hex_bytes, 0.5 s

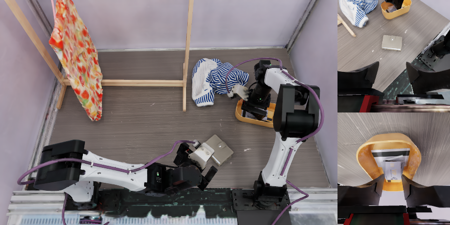R 361 929 528, -2 100 0, 34 1 94, 54. L 86 844 276, 61 48 63, 72 -1 -69, 87. Camera 960, -2 87 50, 100 3 0

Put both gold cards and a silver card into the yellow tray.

7FB8048008008008006EB800800800800800800000
